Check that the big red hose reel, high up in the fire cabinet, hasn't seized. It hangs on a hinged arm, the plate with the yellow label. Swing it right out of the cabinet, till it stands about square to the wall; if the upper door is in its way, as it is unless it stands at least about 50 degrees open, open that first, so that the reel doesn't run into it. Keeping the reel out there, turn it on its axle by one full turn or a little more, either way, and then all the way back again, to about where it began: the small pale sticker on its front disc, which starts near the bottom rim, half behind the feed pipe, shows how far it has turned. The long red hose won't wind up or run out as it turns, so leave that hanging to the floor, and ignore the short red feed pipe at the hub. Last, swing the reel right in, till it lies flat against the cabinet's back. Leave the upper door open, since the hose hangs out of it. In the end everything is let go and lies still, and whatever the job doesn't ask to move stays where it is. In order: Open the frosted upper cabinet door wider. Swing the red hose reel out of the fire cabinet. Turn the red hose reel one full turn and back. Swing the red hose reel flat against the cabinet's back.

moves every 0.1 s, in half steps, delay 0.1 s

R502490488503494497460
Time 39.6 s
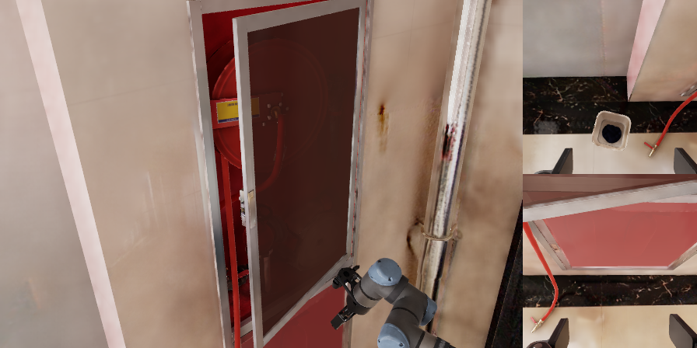C526 R555763510473589536577497564088 L422763398472589536579500562087

R503482474507486495460
R506466453511472491460
R506452434516458487490
R499440418518442479460
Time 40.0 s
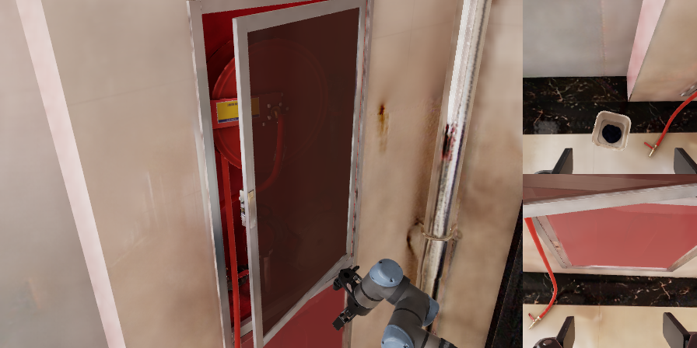C526 R556761506473589537572493569064 L422763398472589536579500562087

R492434407520428470460
R466440414517420454460
R442448423518418442460
R406468441512422427460
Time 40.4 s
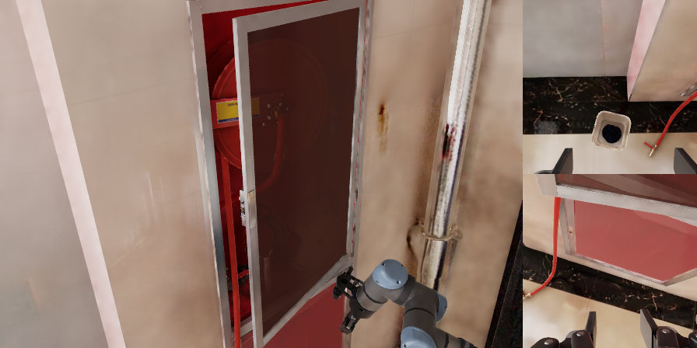C526 R554755497474590536551481584037 L422763398472589536579500562087

R374486460511428415470
R343508475509438406485
R323526487507444399492
R305542496507450396500
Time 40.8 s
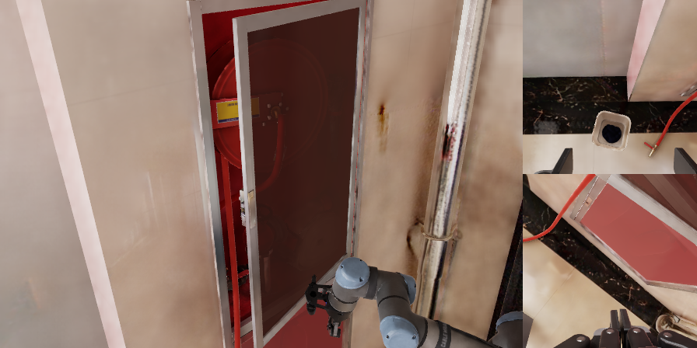C526 R538753491498594535510465593002 L422763398472589536579500562087

R294554499508454394500
R286560503509454393500
R282562505511454394500
R284560509512452395500
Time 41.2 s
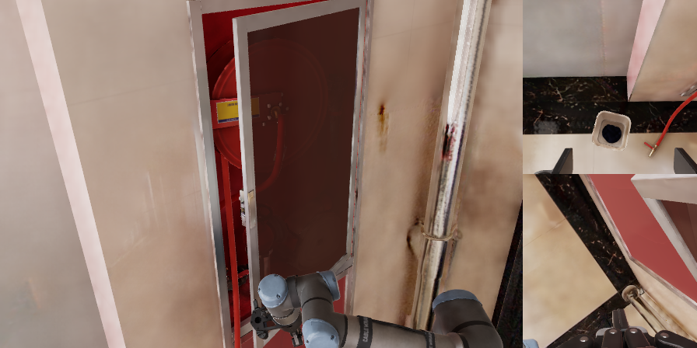C526 R513759491532585541475465590001 L422763398472589536579500562087

R287558514515452395500
R307552531515454398500
R328548546516456401500
R365542564513462409500
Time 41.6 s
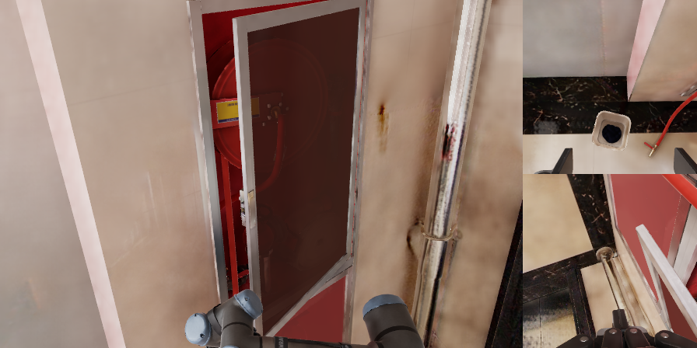C526 R489765494555563555446477581001 L422763398472589536579500562087

R396536577511470418500
R428528576508478434500
R454522574505484447500
R472514555503490466500
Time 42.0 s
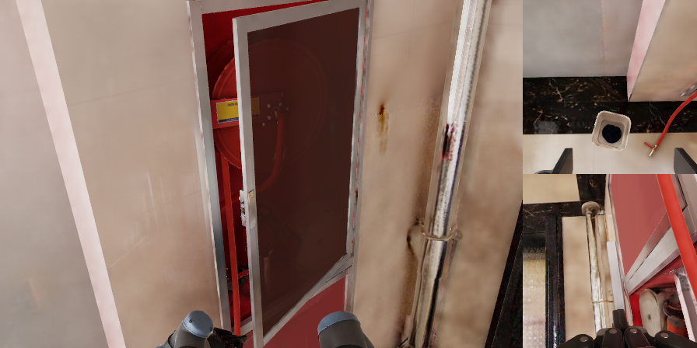C526 R477769503565541564432494573001 L422763398472589536579500562087

R483508536502494479500
R492504519501498490500
R497502510
R498502506
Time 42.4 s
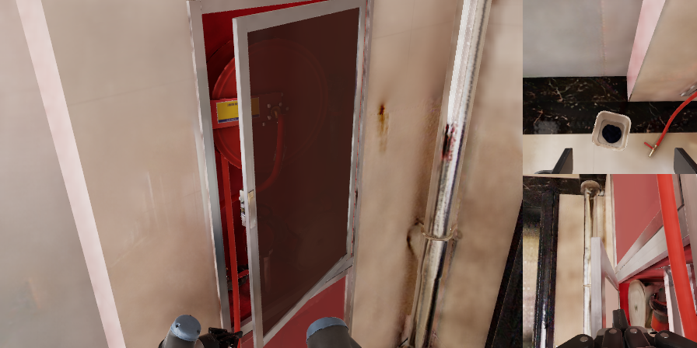C526 R475770507567535566430500571001 L422763398472589536579500562087

hold
hold
hold
hold
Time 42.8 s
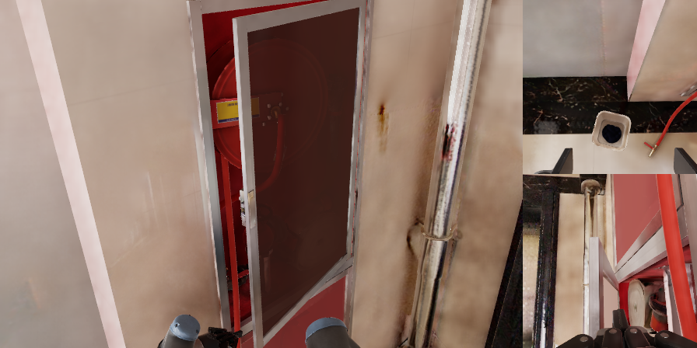C526 R475770507567534566430500571001 L422763398472589536579500562087

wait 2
R509500511
R519500521
R535500540
R550496555
R555496556
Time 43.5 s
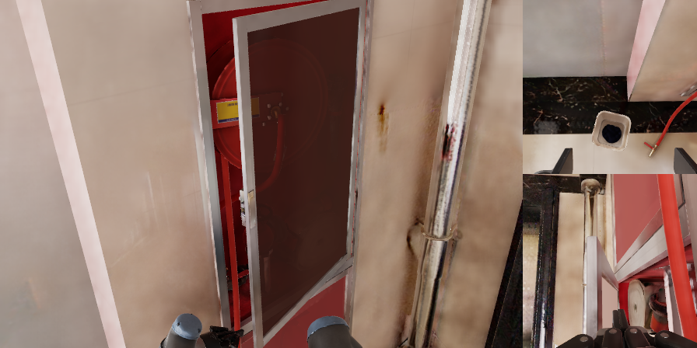C526 R477771509567534566430500571001 L422763398472589536579500562087

R554496554
R553498539
R551498527
R549496507502502501500
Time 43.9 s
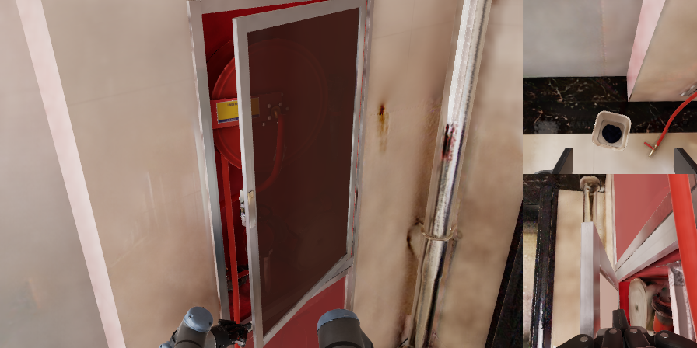C526 R484770516567534566430500571001 L422763398472589536579500562087

R548494493503506503500
R552492478505512507500
R557490467508520509500
R577486452511530515500
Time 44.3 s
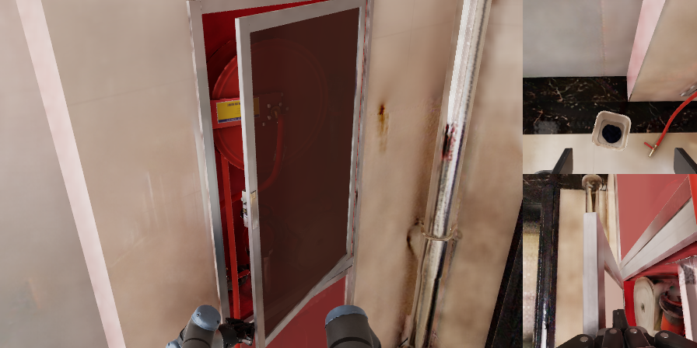C526 R489770515568535564432498573001 L422763398472589536579500562087

R593482439514538517500
R623478426519548521500
R647474415525556523500
R675470410529564527500
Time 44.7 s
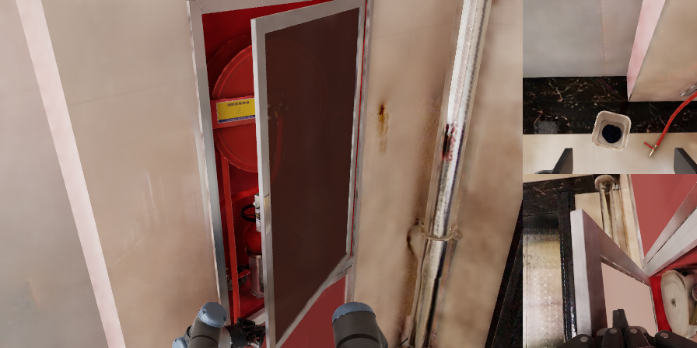C526 R499768509575536556443490582001 L422763398472589536579500562087

R698468408534568528500
R714466413536570528500
R723466418539570528500
R728466431541566526500
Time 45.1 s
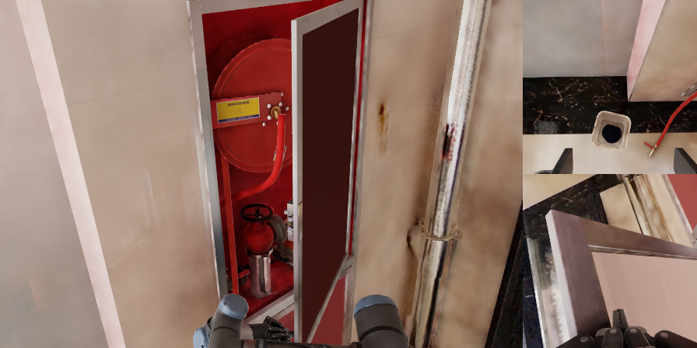C526 R525764497584539537473471592001 L422763398472589536579500562087

R733468440541562526500
R735468454542556525500
R737468464542552525500
R738468478545548525500
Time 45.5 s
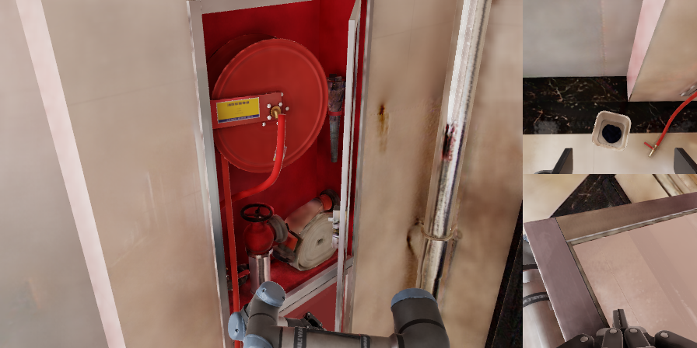C526 R553760491587544522500454589001 L422763398472589536579500562087

R739468489546544523500
R740468503546538523500
R740468513546532523500
R738468528546524523500
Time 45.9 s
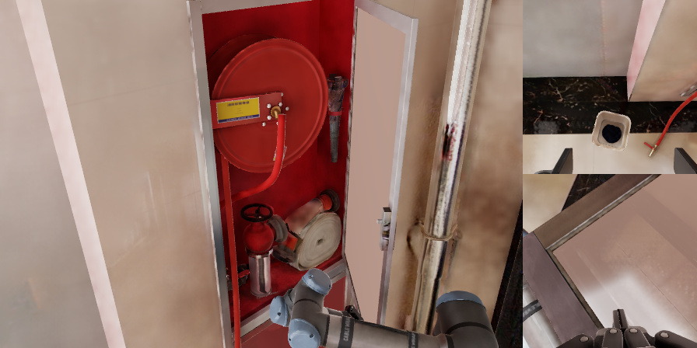C526 R581756490586549516521439577001 L422763398472589536579500562087

R736468539548518524500
R733468552546510526500
R730468563546506526500
R724466576545500527500
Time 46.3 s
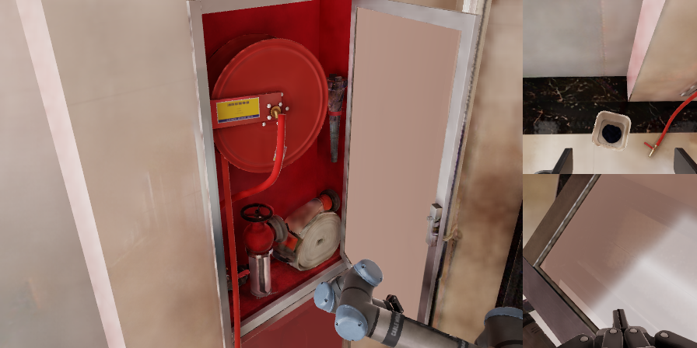C526 R610751496582554520532429562001 L422763398472589536579500562087

R720466586544494529500
R696468587539492528500
R678468584536490525500
R648468575530490520500
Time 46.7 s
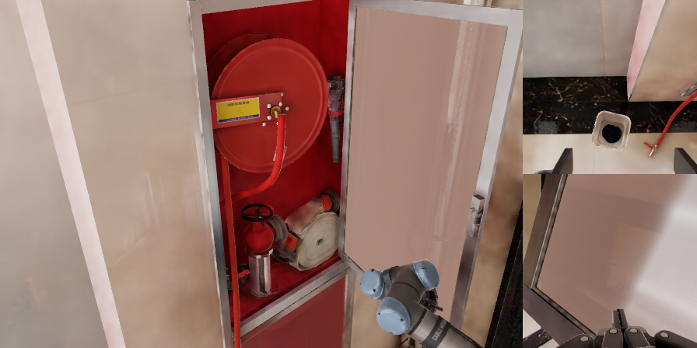C526 R634749507573560531541424551001 L422763398472589536579500562087

R628470568526490516500
R609472560521492515500
R596476557520492514500
R586480554517492514500
